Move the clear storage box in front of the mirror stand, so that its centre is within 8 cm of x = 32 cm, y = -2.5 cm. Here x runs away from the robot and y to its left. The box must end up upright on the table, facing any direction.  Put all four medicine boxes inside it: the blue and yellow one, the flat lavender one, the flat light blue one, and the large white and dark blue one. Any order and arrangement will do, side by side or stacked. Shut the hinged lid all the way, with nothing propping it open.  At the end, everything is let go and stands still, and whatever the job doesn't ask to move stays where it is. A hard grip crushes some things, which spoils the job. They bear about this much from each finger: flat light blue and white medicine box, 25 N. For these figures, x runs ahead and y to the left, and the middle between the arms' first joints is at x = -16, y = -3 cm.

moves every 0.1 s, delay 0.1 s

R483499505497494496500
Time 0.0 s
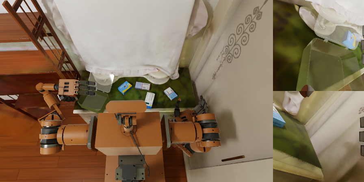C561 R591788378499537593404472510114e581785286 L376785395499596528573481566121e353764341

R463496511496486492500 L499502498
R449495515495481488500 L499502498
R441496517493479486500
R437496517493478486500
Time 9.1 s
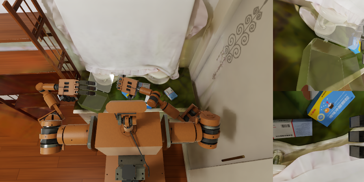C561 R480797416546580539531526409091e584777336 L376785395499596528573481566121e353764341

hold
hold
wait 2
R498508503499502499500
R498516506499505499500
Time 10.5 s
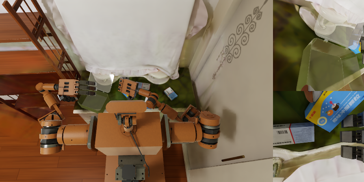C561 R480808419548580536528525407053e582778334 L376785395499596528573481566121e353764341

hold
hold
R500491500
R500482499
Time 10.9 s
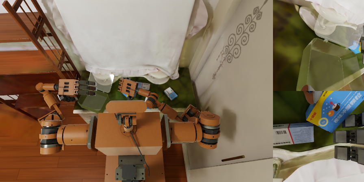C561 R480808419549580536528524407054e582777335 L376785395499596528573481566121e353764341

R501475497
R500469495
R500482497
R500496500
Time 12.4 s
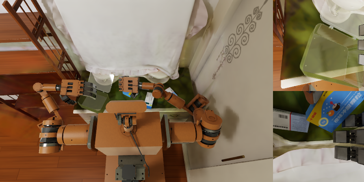C561 R482792415538580547556521420054e596764353 L379781383471596503564518575115e353770332

R511492490496484505500 L518494486487498517500
R515493488497482507500 L515496491490499513500
R517492487499480510500 L511497495493500510500
R520493485499480513500e505504493 L506498498496500505500
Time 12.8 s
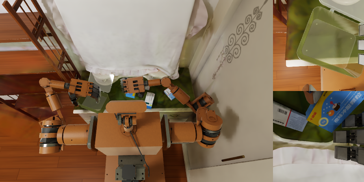C561 R488789411515583554574527438054e601762354 L386779378452587486556543571115e355770334

R522495484500480514500e500505493
R523496482501481515500
R523496481501482516500
R521497484501486514500
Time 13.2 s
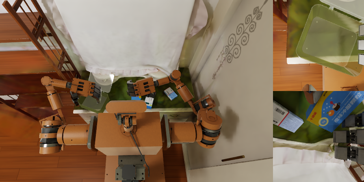C561 R498788404481581555580545461054e602763352 L386779378451586485556544570115e355769335

R517498486501490511500
R508498492501495506500
R501499497
hold
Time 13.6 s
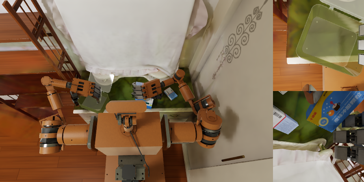C561 R502787401468578554578554469054e602763352 L386779378451586485556544570115e355769335

hold
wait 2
L496510499
L492521498500500501500
L495526497
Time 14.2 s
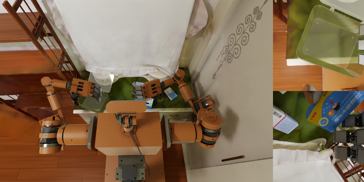C561 R502787401468578554578554469054e602763352 L385783378451586486556543571115e355770333

L499528498
L506522499
L511516499
L516509500
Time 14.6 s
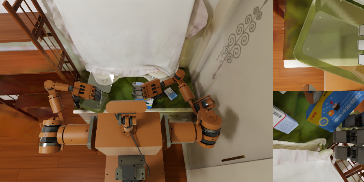C561 R502787401468578554578554469054e602763352 L386792378451586486556544571115e357773329

L520505500
L527502502
L533501503
L535500504
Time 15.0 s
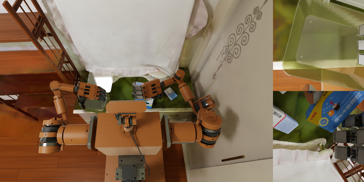C561 R502787401468578554578554469054e602763352 L398794378451586485556544570114e363775328

L536500506
L537500507
L537500507501501500500
L536500506
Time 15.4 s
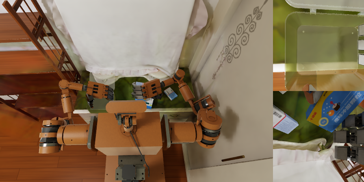C561 R502787401468578554578554469054e602763352 L413794381451586486556544570114e371776330

L537500506500501500500
L537500505
L537499504500501500500
L534500502
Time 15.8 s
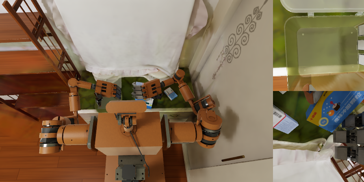C561 R502787401468578554578554469054e602763352 L429794383450586487557544570114e380775333

L532500500500502500500
L518500500
L505500500
hold
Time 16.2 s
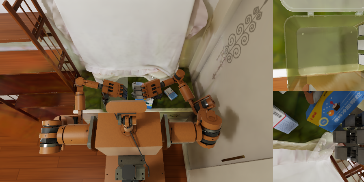C561 R502787401468578554578554469054e602763352 L438794384450586488558544568115e385775334

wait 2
L493493500
L487487500
L487476500
L488467500
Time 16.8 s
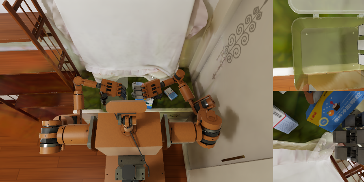C561 R502787401468578554578554469054e602763352 L434788383450585487558545568115e383773336

L483466501501498498500
L477470500501496497500
R488497500 L463484495501492494500
R475494500499501500500 L451497491502488491500
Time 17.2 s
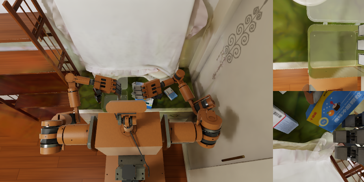C561 R501787401468578553578553468054e599763352 L423775383456589485555539573114e378773337

R461490500499502501500e475505500 L446504488501486490500
R451488499499503501500e469506500 L445508486501485490500
R445488498499504501500 L445509485501485490500
R443488498499504501500 L446509483501485491500
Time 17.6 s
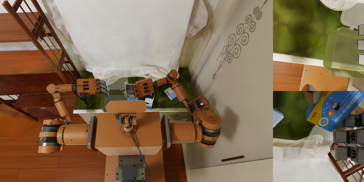C561 R481782401470579554576554464054e589764353 L399778378474594480543530585114e368779323

R441492497499504500500 L450508482502485492500
R440496496499505500500 L454507481502486492500
R443500495500506499500 L463505484501489494500
R446504494500506499500 L472503488501491496500
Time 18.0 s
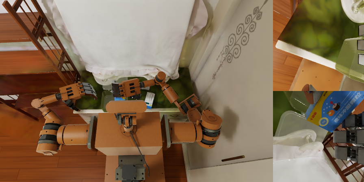C561 R456779399474579555573554457054e575764352 L379782370489597478527524593115e364782311

R458505495500505499500 L486502493501495498500
R467504495499503499500 L497500498
R483503497
R496501499 Le496500496
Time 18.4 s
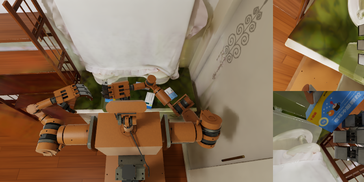C561 R442782397478580555572552453054e566764351 L376782369492597479524523594115e363783307

Le496500496
hold
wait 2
R501508498500501496500
R502516496500501492500
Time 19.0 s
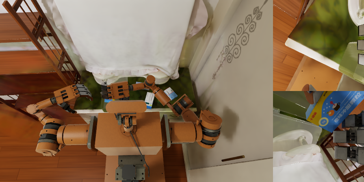C561 R442783397480581556572550453054e565764351 L376782368492597479524523594115e362783307

R502522498500500495500
R501525500
R500526500
R500527500
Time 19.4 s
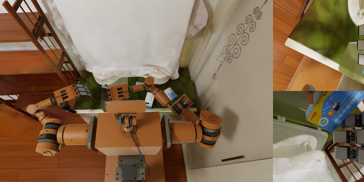C561 R443793397484581556574547453054e564764350 L376782368492597479524523594115e362783307

R499522499
R499518499
R500514499
R500511499
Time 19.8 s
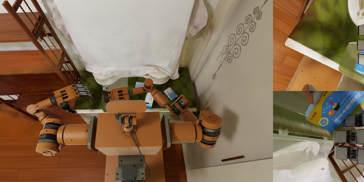C561 R443801397484581556574547453054e562765349 L376782368491597479524523594115e362783307

R500510499
R500511499
R500506500
hold
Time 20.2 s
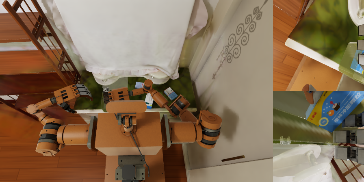C561 R443805397484582555574547452054e560764348 L376782368491597479524523594115e362783307

hold
hold
R500500500500500500511
R501500500500500500511
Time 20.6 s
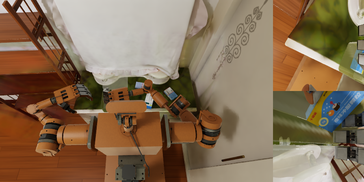C561 R443805397484582555574547452063e560764348 L376782368491597479524523594115e362783307

R501499500500500500511
R501499500500500500512
R502498500500500500510
R502496500500500500509
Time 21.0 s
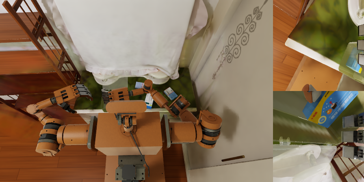C561 R443805397484581556574547453081e561765348 L376782368491597479524523594115e362783307

R501488500
R501481500
R500470501
R500461501
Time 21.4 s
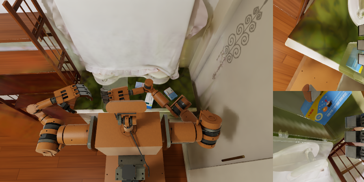C561 R443798396484582555575546453081e564765349 L376782368491597479524523594115e362783307

R501460501
R501463501
R501480501
R500494500
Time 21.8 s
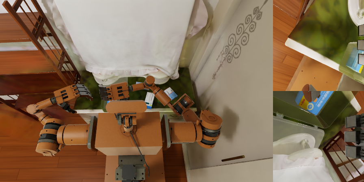C561 R443782396483581556574548453081e567764351 L376782368491597479524523594115e362783307

hold
hold
R505499500e503503498
R516497499497501501500e509509492
R533497500494502502500e517515485
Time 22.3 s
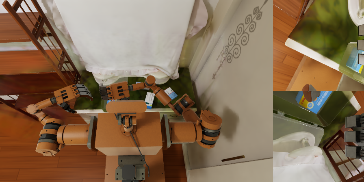C561 R446783396484583554574546452081e570766349 L376782368491597479524523594115e362783307

R550497502493504501500e524520478
R568501504492506500500e530523471
R583508507492509497500e533523466
R595516506492511493500e535520463
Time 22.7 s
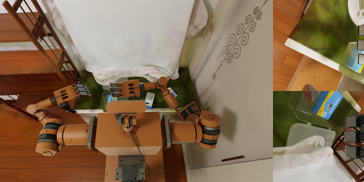C561 R474782398488589544570539440081e581774339 L376782368491597479524523594115e362783307

R600521504493512490500e536516462
R598523500493513489500e534512464
R589523495494512488500e530508467
R570518493495510489500e523505475
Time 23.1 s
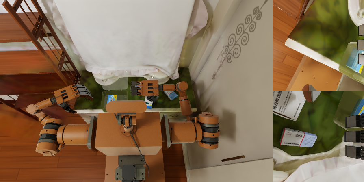C561 R515791398510593535563521425081e594779325 L376782368491597479524523594115e362783307

R543511495497506493500e514502485
R516504499499502498500e505501494
R503501500
hold
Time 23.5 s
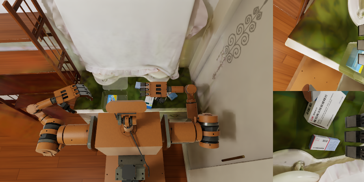C561 R525794397517593532560516421081e599780320 L376782368491597479524523594115e362783307

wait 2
R500508499500500499506
R501516499500500499506
R500517499
R500516499
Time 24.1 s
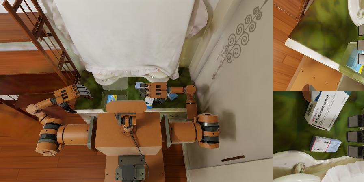C561 R526798397518593532560516421086e599781319 L376782368491597479524523594115e362783307

R499513500500500500493
R499510500500500500493
R499506500500500500487
R498502500500500500485
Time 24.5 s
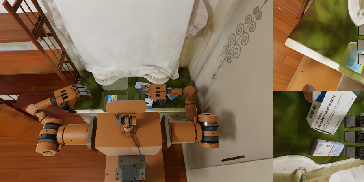C561 R525803397518593532560516422062e598781318 L376782368491597479524523594115e362783307

R498501501500500500489
R497501501500500500486
hold
hold
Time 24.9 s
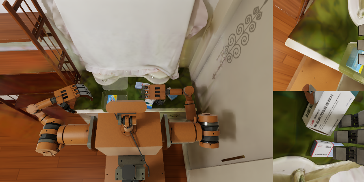C561 R524803397518593532560515422049e598781318 L376782368491597479524523594115e362783307

R500491499
R500482499
R500475497
R500470496
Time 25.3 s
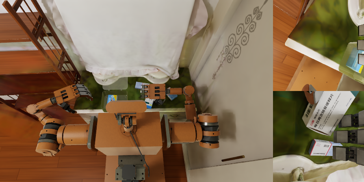C561 R524797396518593531560515422049e598781319 L376782368491597479524523594115e362783307

R500482498
R500496500
hold
hold
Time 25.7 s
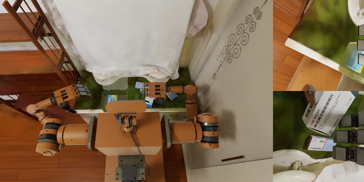C561 R524792395518593532560516422049e597780321 L376782368491597479524523594115e362783307

hold
R489495501500498500500
R478489501499496500500
R466482502499494500500
R458479502499492500500
R451476502500491500500
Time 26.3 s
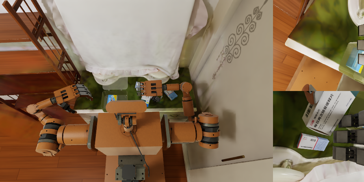C561 R511786396515593532566514427049e591778329 L376782368491597479524523594115e362783307

R449476501500491500500
R448477500500492499500
R447478500500492499500
R445484500501492498500
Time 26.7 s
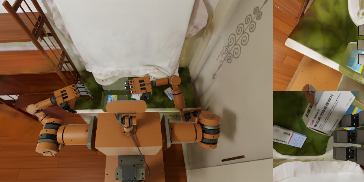C561 R489777396512594533576513436049e577771342 L376782368491597479524523594115e362783307

R444489500502493497500
R447496503502494494500
R448502504501494492500
R457503503501495492500
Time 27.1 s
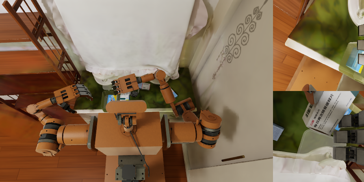C561 R466775396517592535582507443049e562762351 L376782368491597479524523594115e362783307

R466500501501497493500
R481499500500499496500
R495499500e500495504
Re504499503
